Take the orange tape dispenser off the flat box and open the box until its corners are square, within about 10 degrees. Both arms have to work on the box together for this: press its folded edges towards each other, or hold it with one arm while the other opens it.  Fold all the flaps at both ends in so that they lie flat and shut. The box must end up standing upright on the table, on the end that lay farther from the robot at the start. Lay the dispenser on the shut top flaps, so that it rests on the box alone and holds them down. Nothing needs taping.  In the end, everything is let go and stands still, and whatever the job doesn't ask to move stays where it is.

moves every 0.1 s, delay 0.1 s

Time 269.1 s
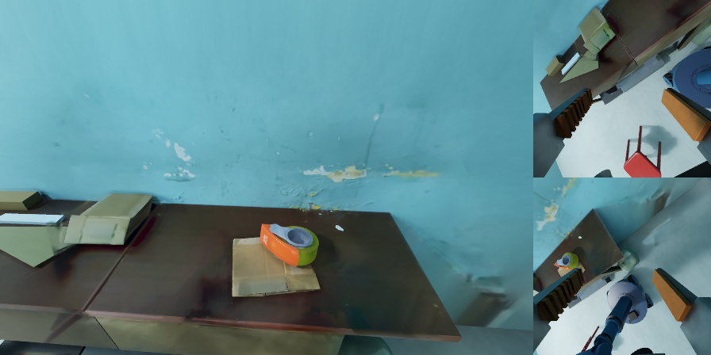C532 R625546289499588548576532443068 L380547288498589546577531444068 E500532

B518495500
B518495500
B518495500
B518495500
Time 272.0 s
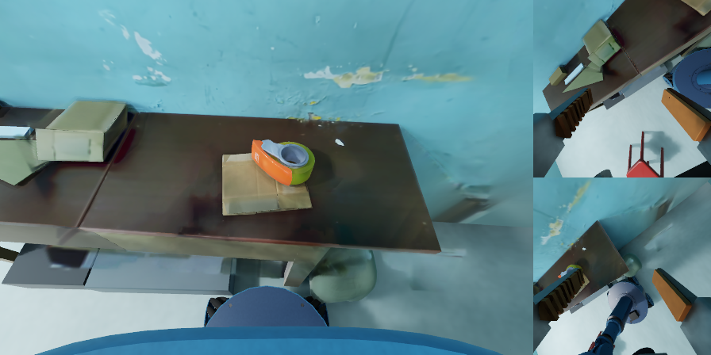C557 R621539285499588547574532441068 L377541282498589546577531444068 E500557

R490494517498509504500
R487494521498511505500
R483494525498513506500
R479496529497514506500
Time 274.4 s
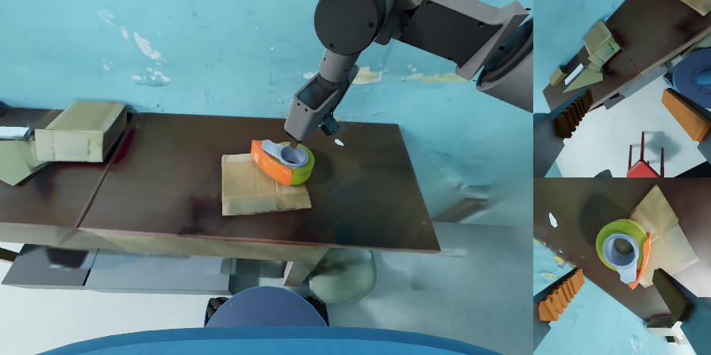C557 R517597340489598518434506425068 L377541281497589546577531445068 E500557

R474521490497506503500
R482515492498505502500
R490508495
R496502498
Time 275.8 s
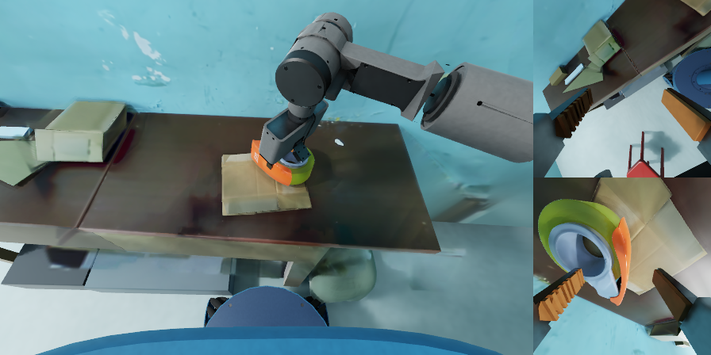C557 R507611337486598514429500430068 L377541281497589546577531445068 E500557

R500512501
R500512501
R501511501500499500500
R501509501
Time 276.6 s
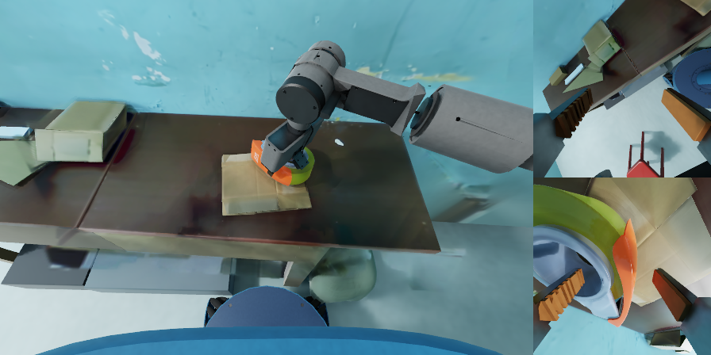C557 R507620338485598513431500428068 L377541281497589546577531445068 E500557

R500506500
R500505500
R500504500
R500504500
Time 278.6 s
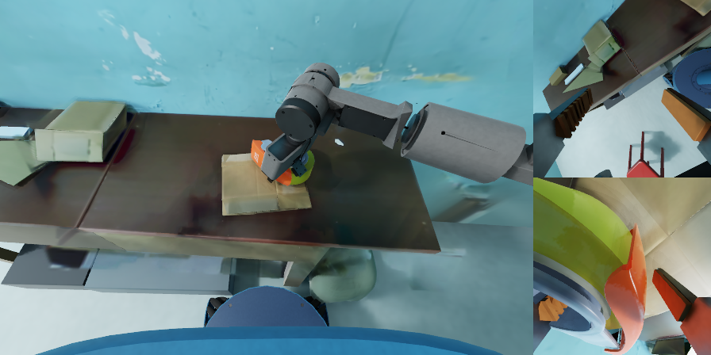C557 R507627338485598513431500428068 L377541281498589546577531445068 E500557

R500501500500499500460
R500500499500500500460
R500499500500500500463
R500500500500500500463
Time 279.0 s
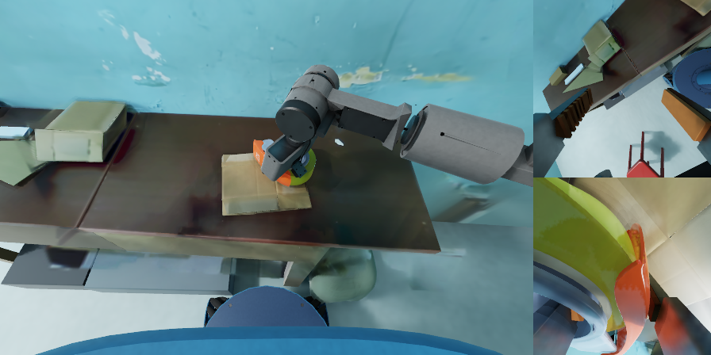C557 R507628337485598513431499428038 L377541281497589546577531445068 E500557

R500500500500500500463
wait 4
R500497500 L500500500500500500460
R500494500 L500500500500500500460
R500493500 L500500500500500500460
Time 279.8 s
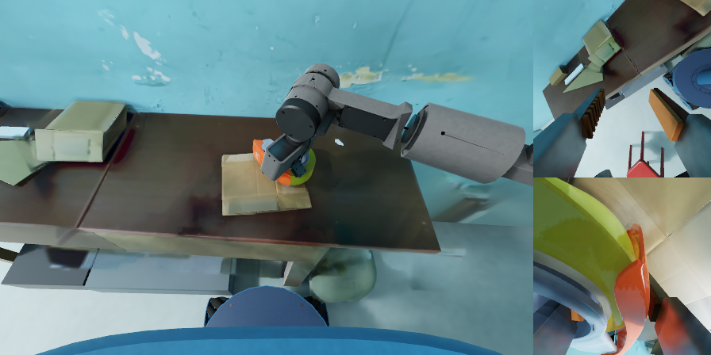C557 R507627337485598513431499428038 L377541281498589546577531445037 E500557

R500494500 L500500500500500500468
R500495500 L500500500500500500493
R500495500
R500496501
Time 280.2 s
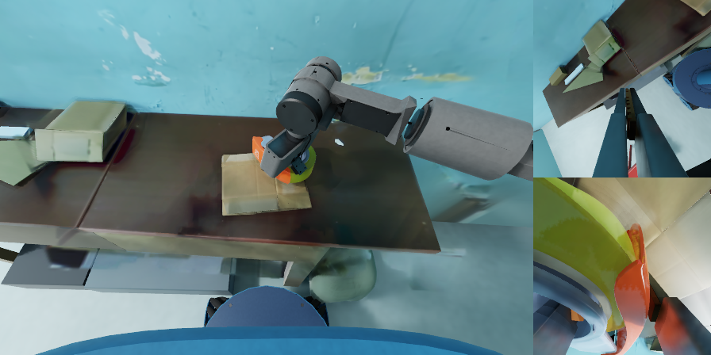C557 R507624338485598513431499428038 L377541281498589546577531445000 E500557

R500496500
R500496500
R500497501
R500497500
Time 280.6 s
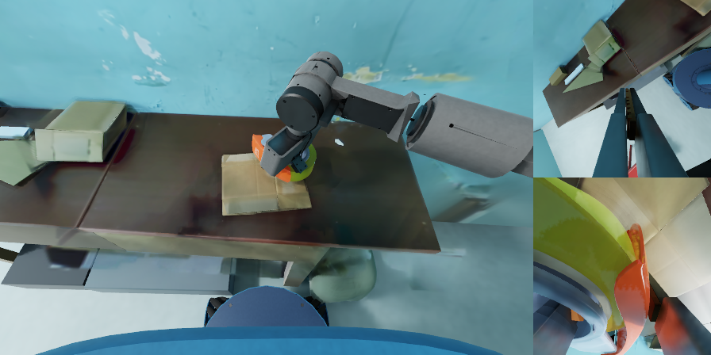C557 R507623338485598513431499428038 L377541281497589546577531445000 E500557

R500497500
R500498500
R500498500
R500497500
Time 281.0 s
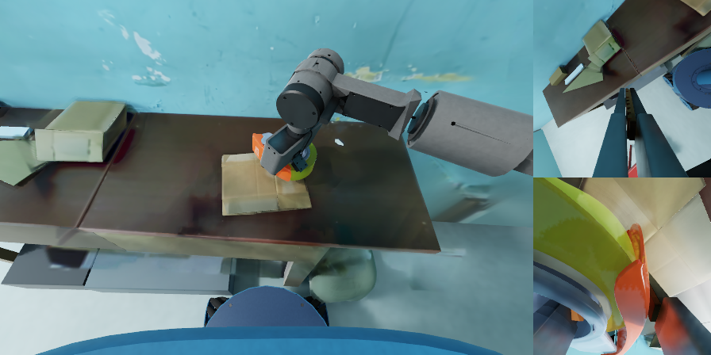C557 R507622338485598513431499428038 L377541281497589546577531445000 E500557

R500497500
R500498500
R500498500
R500497500
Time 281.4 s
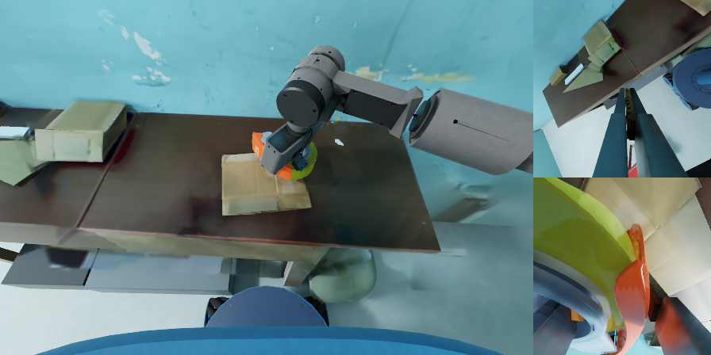C557 R507621338485598513431499428038 L377541281497589546577531445000 E500557

R500497501
R500498500
hold
hold
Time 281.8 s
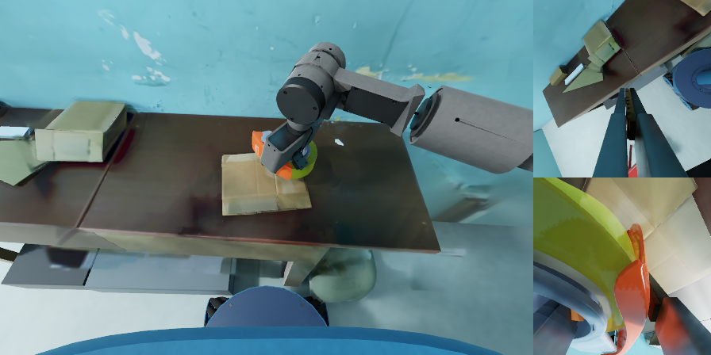C557 R507620338485598513431499428038 L377541281497589546577531445000 E500557

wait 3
R508499506500503500490
R530500520500510500490
R558500535500518500490
R581500543500524500490
R596501542500527500490
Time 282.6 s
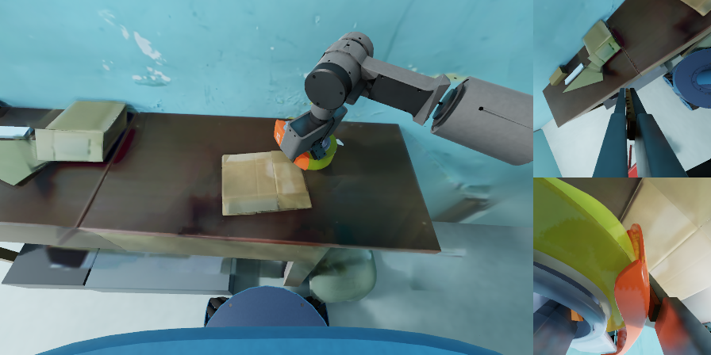C557 R524620348487598516418499443038 L377541281497589546577531445000 E500557

R602502535500528500490
R595502524501526500490
R578501515501521500490
R548500507500513500490
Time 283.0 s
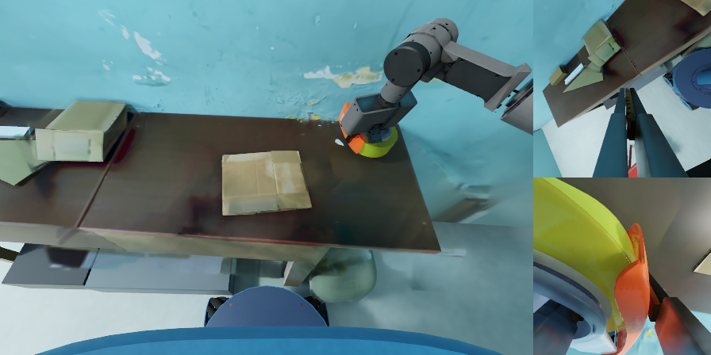C557 R564620361495598520402499478038 L377541282498589546577531444000 E500557

R519500502500505500490
R503501500
hold
hold
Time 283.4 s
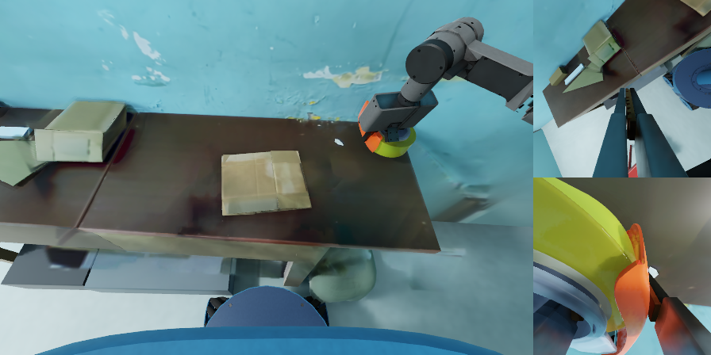C557 R572621362497598520401500486038 L377541281498589546577531445000 E500557

hold
R500502501
R500504501
R500505500
R500505500
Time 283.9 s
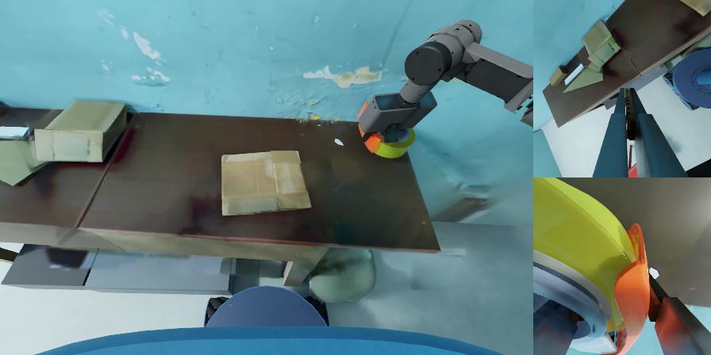C557 R573622363497598520401500486038 L377541281498589546577531445000 E500557

R500505500
R500504500
R499504500
R500503500
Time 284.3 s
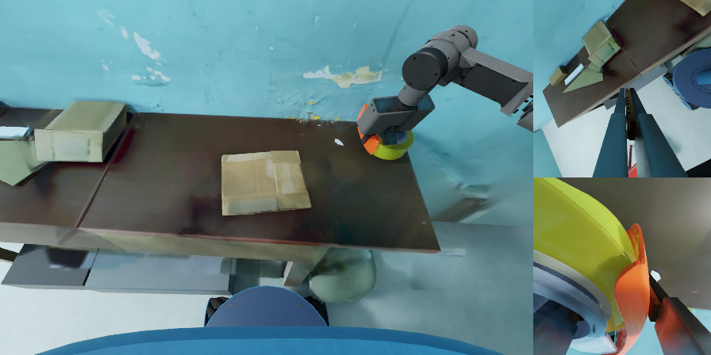C557 R572624363497598520401500486038 L377541281498589546577531445000 E500557

R500503500
R500503500
R500502500
R500502500
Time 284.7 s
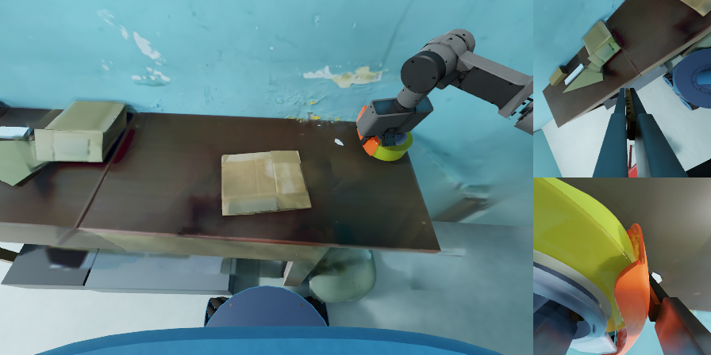C557 R572625362497598520401500486038 L377541281498589546577531445000 E500557

R500502500
R499502500
R499503500
R500503500
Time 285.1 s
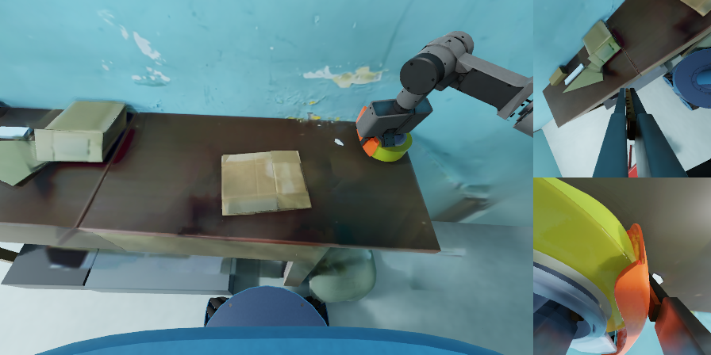C557 R573626362497598520401500486038 L377541282498589546577531445000 E500557

R500502500
R500502500
R500503500
hold
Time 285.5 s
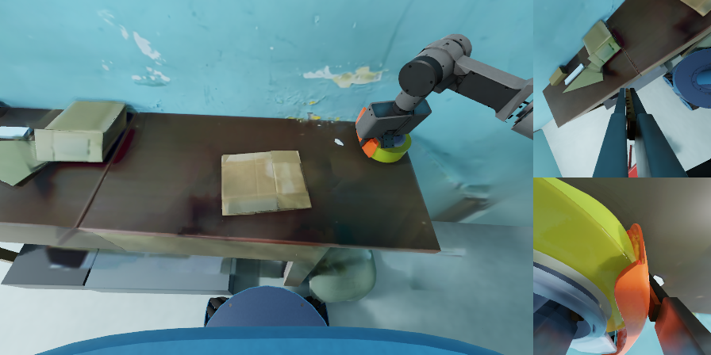C557 R572627362497598520401500486038 L377541282498589546577531445000 E500557

R500500500500500500524
R500500500500500500524
R500500500500500500515
hold
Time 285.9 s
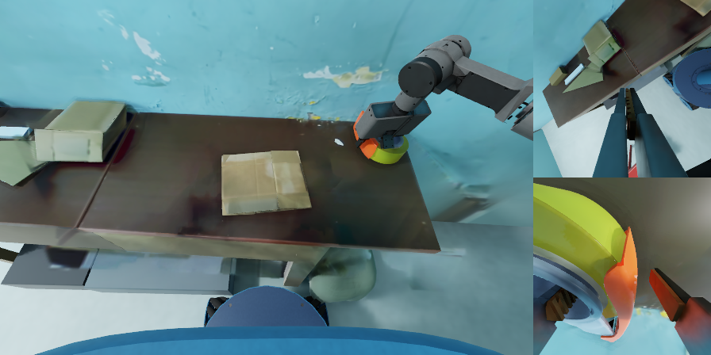C557 R573627362497598520401500486061 L377541282498589546577531445000 E500557

hold
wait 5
R500494500
R499488500
R499486501
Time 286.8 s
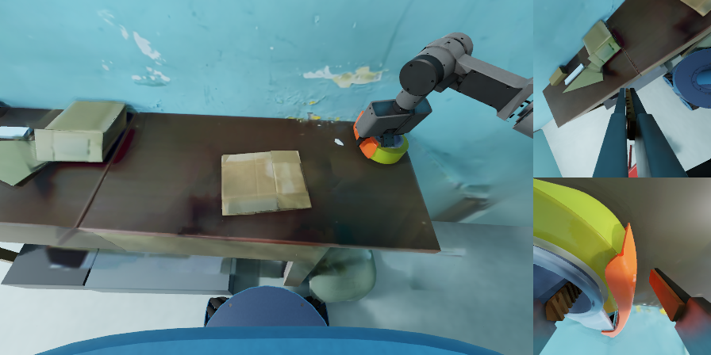C557 R572625363497598521401500486061 L377541282498589546577531445000 E500557

R500486501
R500487500
R500487500
R500486500
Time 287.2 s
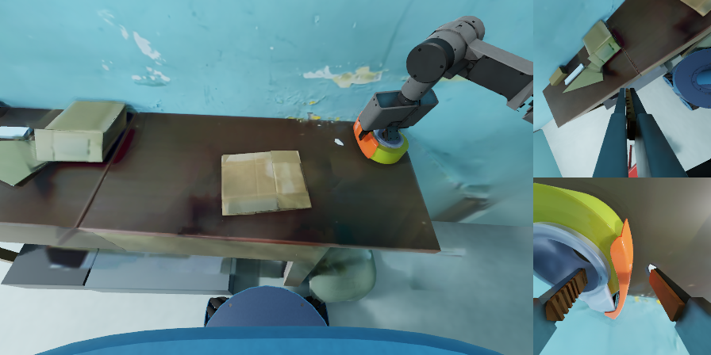C557 R572619363497598521401499486061 L377541282498589546577531445000 E500557

R500486500
R500486500
R499487501
R499493501
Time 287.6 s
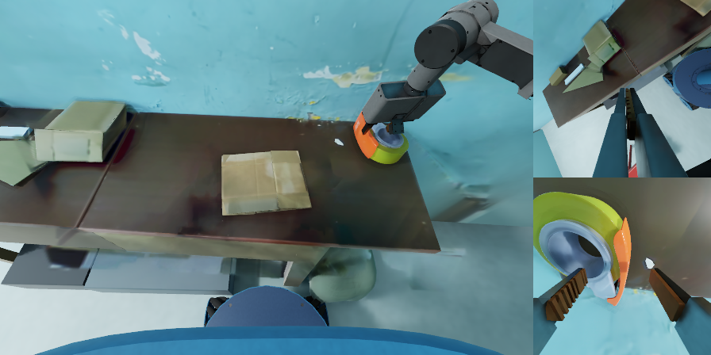C557 R572613363497598521401499486061 L377541282498589546577531445000 E500557

hold
hold
hold
R499500499499499500500
R494502497499494500500
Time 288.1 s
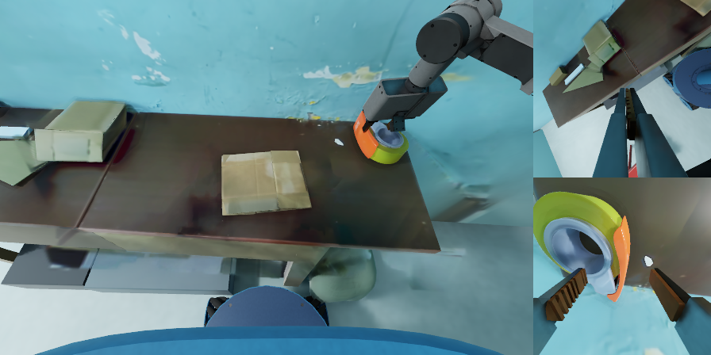C557 R572612363496598520401499486061 L377541282498589546577531445000 E500557

R488505495499489499500
R483507493499484499500
R478509490499480500500
R474510488498477500500
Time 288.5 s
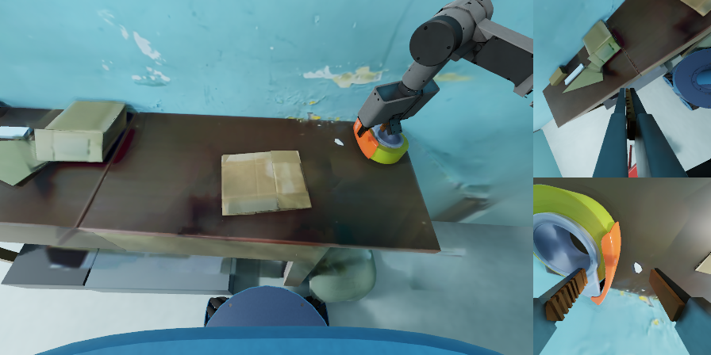C557 R567614361494598518406501467061 L377541282498589546577531445000 E500557

R471511486498474499500
R469512483499471500500
R469512482499470501500
R468511480499469501500
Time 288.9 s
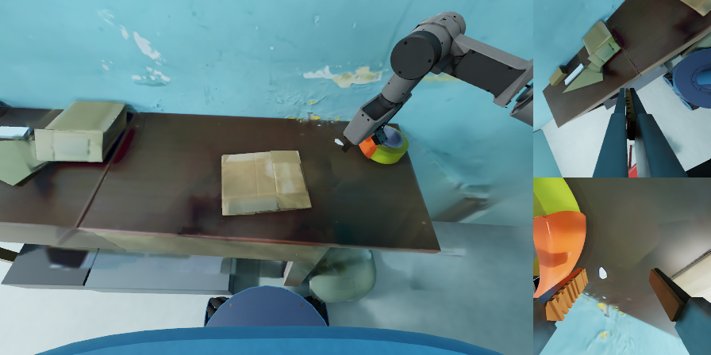C557 R555619354488598512428500431061 L377541282498589546577531445000 E500557

R468511479500469501500
R469511479500470502500
R470510478500471502500
R473508479500474502500
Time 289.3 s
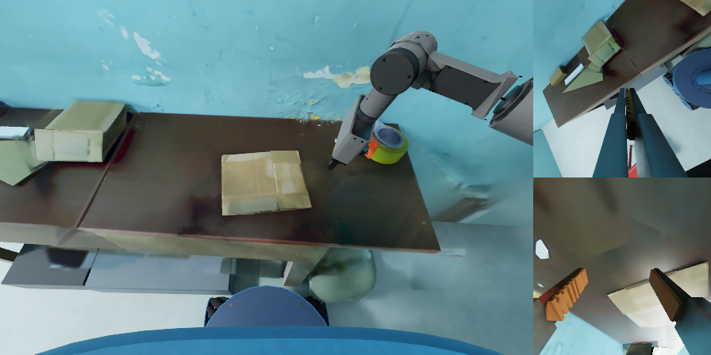C557 R541624345482598505468499405061 L377541282498589546577531445000 E500557

R476507480500476503500
R480506483501479503500
R483505486501483502500
R487504489500488501500
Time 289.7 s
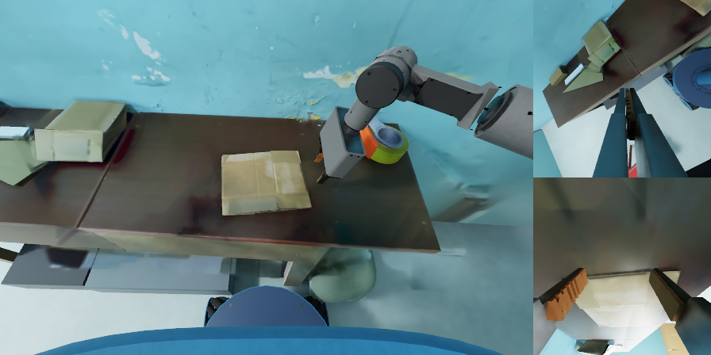C557 R532626337477597499502499400061 L377541282498589546577531445000 E500557

R493502494500494501500
R497501497
hold
hold
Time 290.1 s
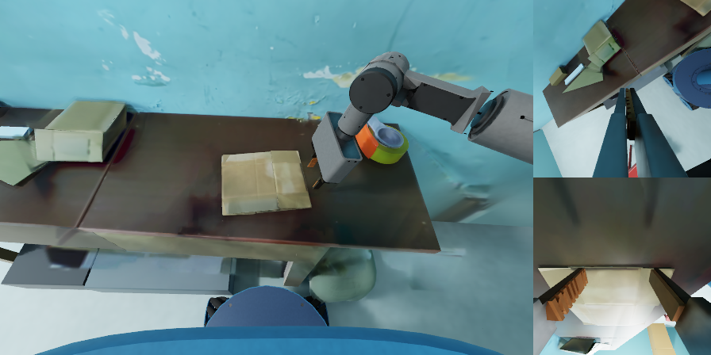C557 R529627334476597497511500401061 L377541282498589546577531445000 E500557

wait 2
L501500502
L504502508500497498500
L509504516499494496500
L513507525499493495500
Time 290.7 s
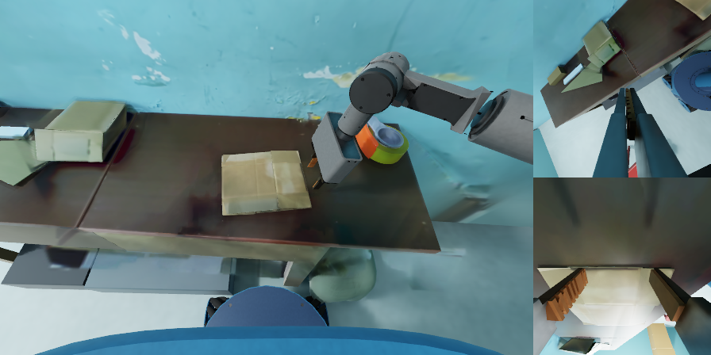C557 R529627334476597497511500401061 L378541284498589546580529447000 E500557

L517510533499492494500
L521515538499490493500
L525520543499489493500
L528526547499488492500
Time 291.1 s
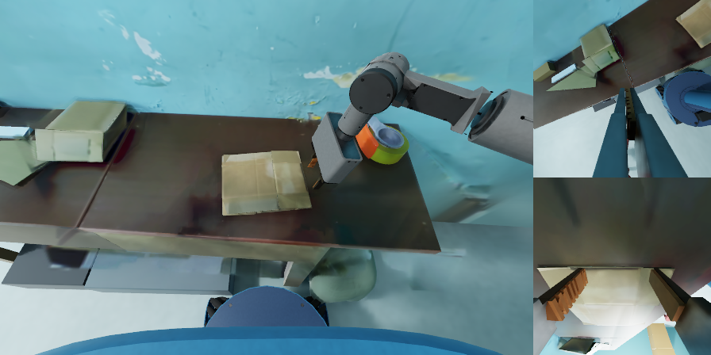C557 R529627334476597497511500401061 L386546299501589545589520459000 E500557

L532533548499488491500
L537541548498489490500
L541547546497490489500
L545552542497491488500
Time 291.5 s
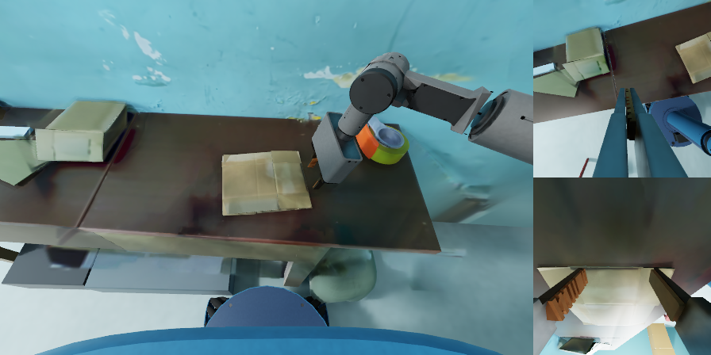C557 R529627334476597497511500401061 L401562320506590544597505476000 E500557

L548558535497492488500
L552560527496493487500
L555561519495493486500
L556562509494494485500
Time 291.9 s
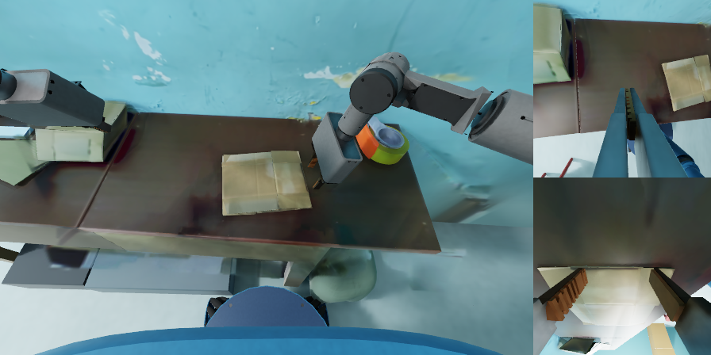C557 R529627334476597497511500401061 L422586335519589541598484489000 E500557

L557559501494496485500
L555554494493496485500
L552547488492496486500
L546541483492497487500
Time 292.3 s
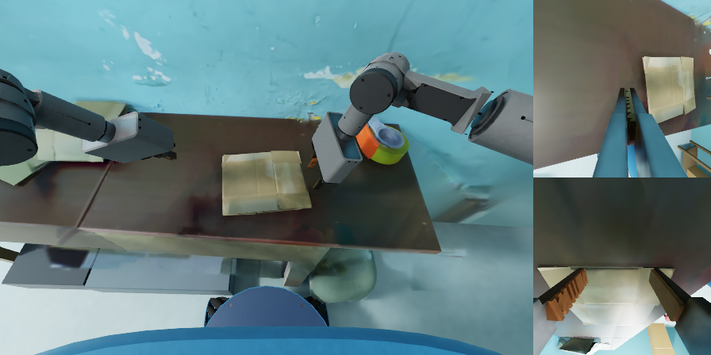C557 R529627334476597497511500401061 L446610335536587534592461500000 E500557

L541533482493498489500
L534525484494498490500
L524517487495499493500
L513510492497499496500
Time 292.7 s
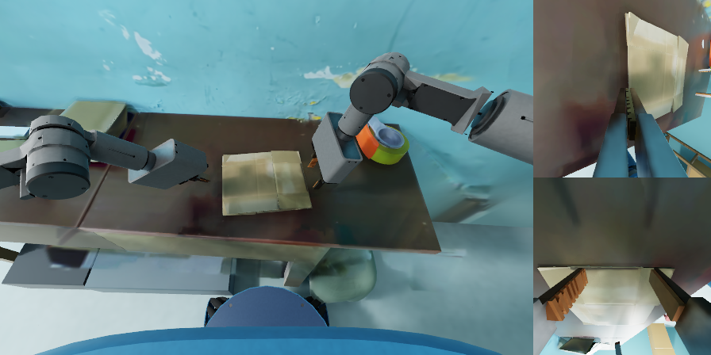C557 R529627334476597497511500401061 L463623329549583528585447508000 E500557

L505503497
hold
hold
hold
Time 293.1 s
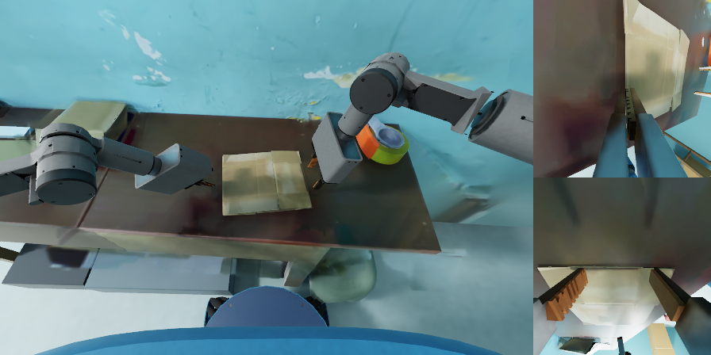C557 R529627334476597497511500401061 L465624327551582527583445509000 E500557

hold
R501503500500499497491 L502504499
R501505499501499494491 L502506499
R500505498501500493500 L502506499
R501505499500500494500 L502506499
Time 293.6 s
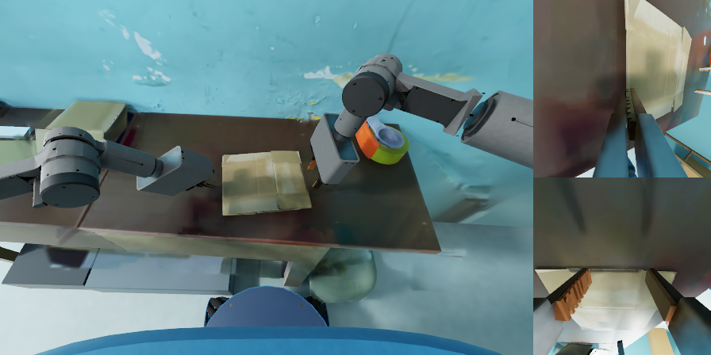C557 R529629334481598498511500401053 L465626327551582527583445509000 E500557

R500505498500500494500 L502506498
R500503499501500497500 L501503499
R500502499501500498490 L501502499
R501503500500500496490 L501503499
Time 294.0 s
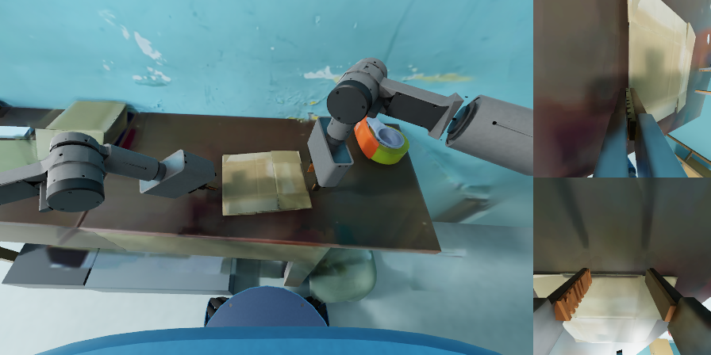C557 R529630334488599499511500401050 L466628327551582527583445509000 E500557

R500504499500500496500 L502504499
R500503499501500496500 L502503499
R501503499501500497500 L501503499
R500503499500500497500 L501503500
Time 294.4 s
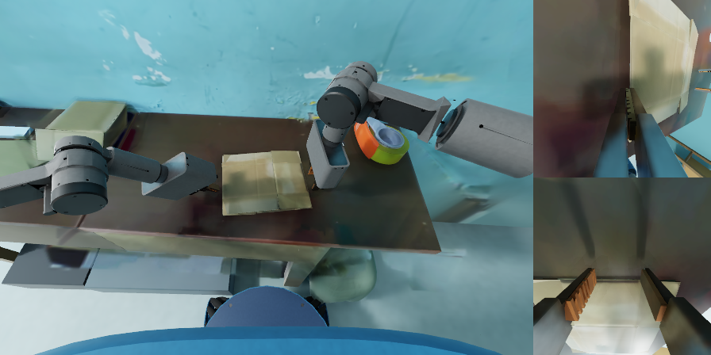C557 R530632333493600499511500401044 L467629326551582527583445509000 E500557

R500502500 L501503500
R500502499500500498500 L501502499
R501502499500500497500 L501502499
R500502499 L501502500
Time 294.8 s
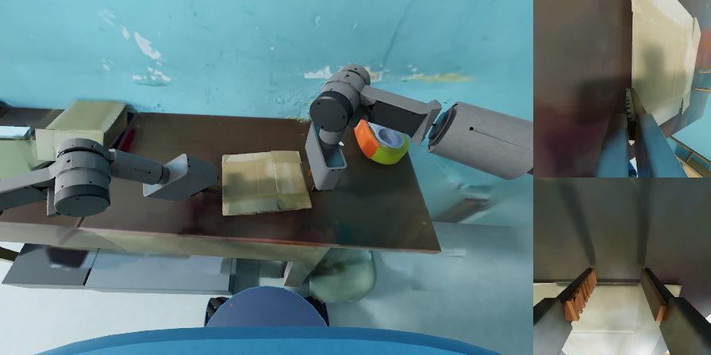C557 R530633333497600499511500401043 L467630326551582527583445509000 E500557

R499501500500499498500 L500502500
R500502500
R500502499
R500502500
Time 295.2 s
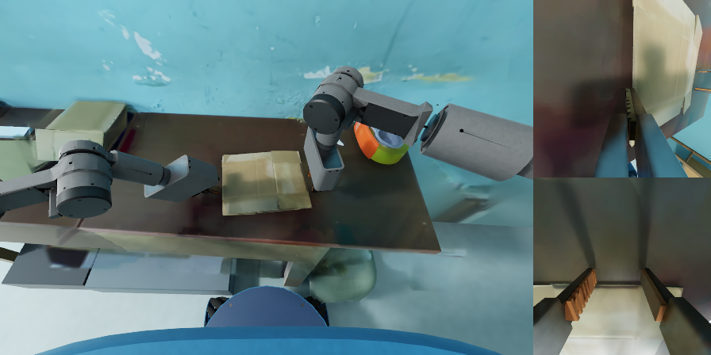C557 R530633333500600499512499401043 L467631326551582527583445509000 E500557

R500502500
R500503500
R500503500
hold
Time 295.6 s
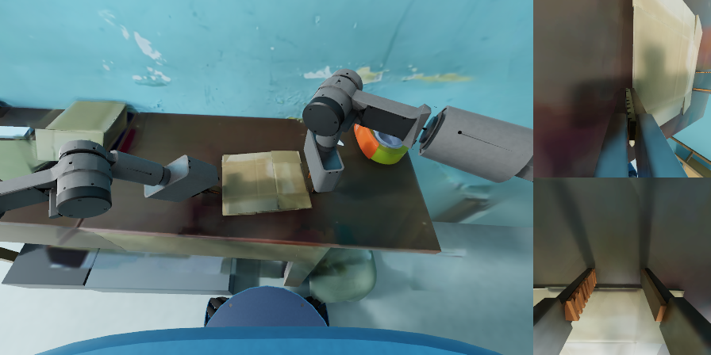C557 R530635333500600499512499401043 L467631326551582527583445509000 E500557

hold
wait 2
R496499500 L503502500
R493499500 L506505500
R494500499 L507503501
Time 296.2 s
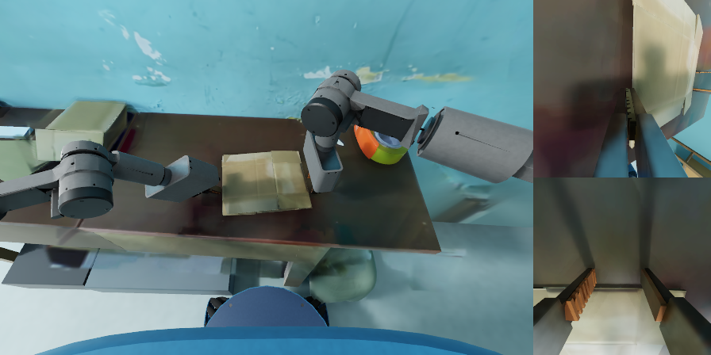C557 R529635333500600499512499401043 L468632326551582527583445509000 E500557

R497500499 L507501501
L506497500
L506493500
L506490500500500501500
